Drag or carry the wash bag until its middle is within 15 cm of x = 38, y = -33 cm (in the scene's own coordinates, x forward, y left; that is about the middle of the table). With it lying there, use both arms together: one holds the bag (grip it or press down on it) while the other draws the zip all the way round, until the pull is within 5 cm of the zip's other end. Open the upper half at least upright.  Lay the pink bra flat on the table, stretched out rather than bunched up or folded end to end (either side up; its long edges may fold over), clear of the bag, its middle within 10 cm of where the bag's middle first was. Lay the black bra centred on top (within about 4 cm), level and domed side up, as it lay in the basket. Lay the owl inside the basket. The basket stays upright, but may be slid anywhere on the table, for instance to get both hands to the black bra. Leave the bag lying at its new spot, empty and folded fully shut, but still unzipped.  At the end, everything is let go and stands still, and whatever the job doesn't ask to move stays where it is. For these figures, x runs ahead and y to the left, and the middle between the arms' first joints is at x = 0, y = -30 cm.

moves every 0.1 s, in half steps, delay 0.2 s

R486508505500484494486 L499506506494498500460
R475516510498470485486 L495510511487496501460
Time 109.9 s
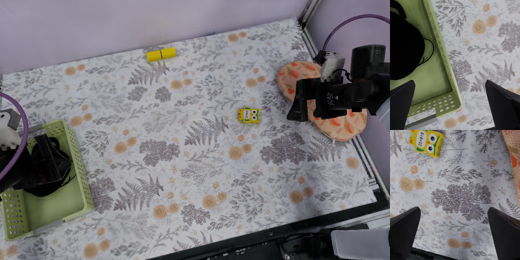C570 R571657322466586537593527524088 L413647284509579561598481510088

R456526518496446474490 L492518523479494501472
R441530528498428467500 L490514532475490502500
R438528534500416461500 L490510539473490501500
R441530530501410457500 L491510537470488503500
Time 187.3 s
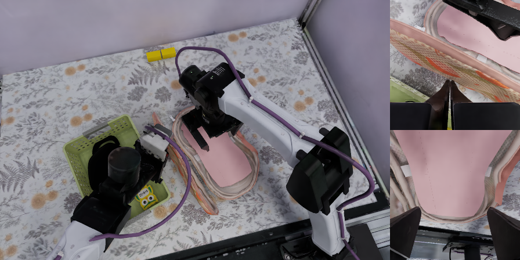C570 R515671306502600498584499554087 L479661296545553572585499447000

R502492499
R502492499
R502492499
R500494498
R500494500
R500494500
R500494500
R500494500
R500494500
R500494500
R500496500
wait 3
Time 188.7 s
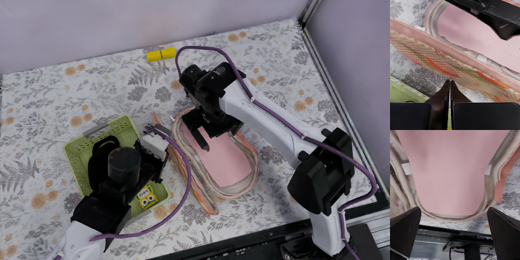C570 R515670306501600499584499554087 L479661296545553572585499447000

hold
R497526497
R494552492500504500500
R490568491
R480570499503506503500
R473558510508504508500
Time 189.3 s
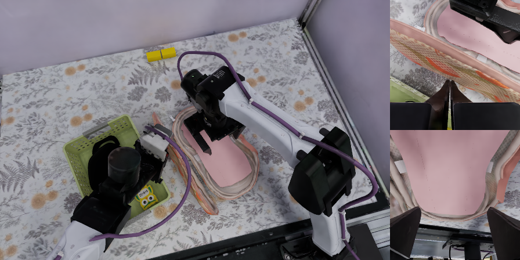C570 R517674303505600495585499553087 L479661296545553572585499447000

R474554514508504508500
R478556513507502506500
R480554513505500505500
R482556512505500505500
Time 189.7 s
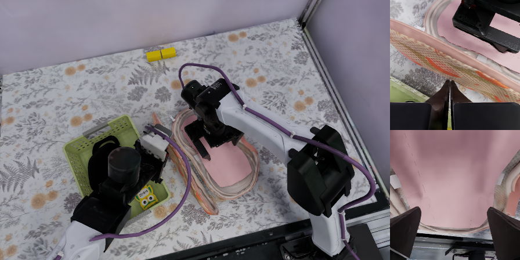C570 R517682302504600496586498552087 L479661296545553572585499447000

R485562511
R485554509
R485542509
R485534509
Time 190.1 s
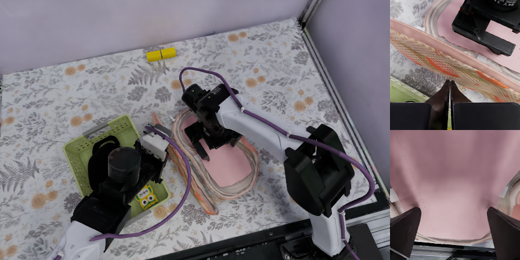C570 R516686302503600497586499551087 L479661296545553572585499447000

R488534505
R491534504
R491534504
R491532504
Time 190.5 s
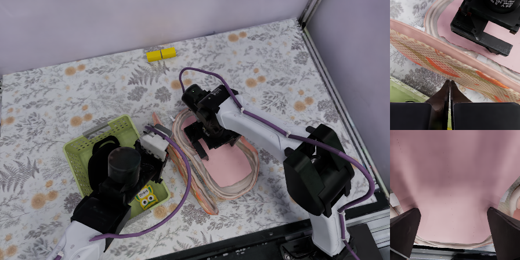C570 R515687303502600499586499551087 L479661296545553572585499447000

R491530504
R491528504
R491526504
R491526504
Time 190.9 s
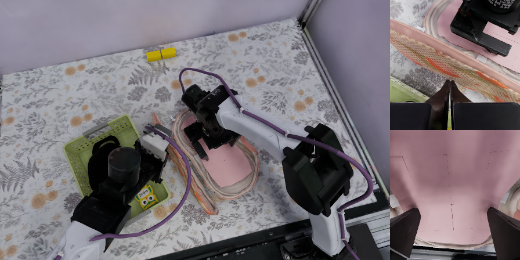C570 R515687303502600499586499551087 L479661296545553572585499447000

R491526504
R491526504
R491526504
R491526504
R491526504
R491526504
R491526504
R491526504498500500460
R491526504498500500460
R493528502498500500460
R496530501498500500460
R494528500498500500460
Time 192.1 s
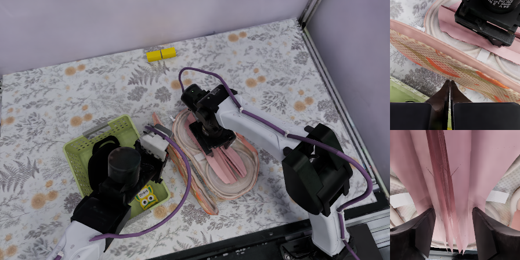C570 R515687303502600499586499551047 L479661296545553572585499447000

R494528500498500500470
R496528501499498498488
R496528501499500498490
R496528501499500498491
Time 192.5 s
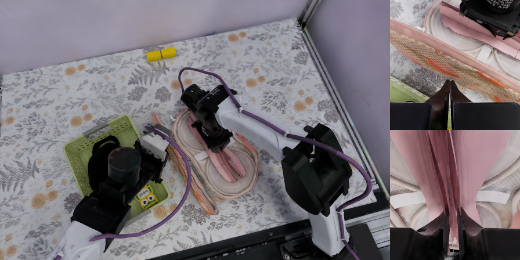C570 R515687303501600499586499551011 L479661296545553572585499447000

R498528501498500500491
R496528501
R496528501
R496528501
R496528501
R496528501
R496528501
R496528501
R496528501
R499502504
R501476504
R502446507
R506418508
R509400506
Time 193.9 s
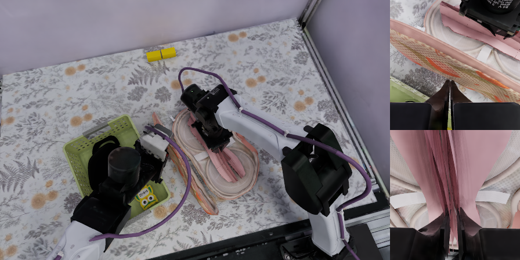C570 R514687303502600499586499551009 L479661296545553572585499447000

R516394502
R518418494
R521438491
R521456491
